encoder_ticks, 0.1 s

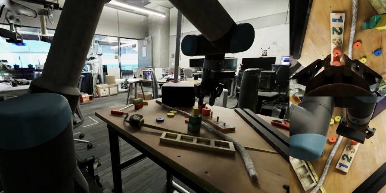R joints -194 -67 98 -122 -82 104, 629 18 74, 6 13 -99, -89 46 1, 45. Camera -1 -319 250, 61 76 -21, 78 -63 -2
-158,1282,3167,655,1116,3228,45

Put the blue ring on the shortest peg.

-159,1263,3147,689,1117,3227,45
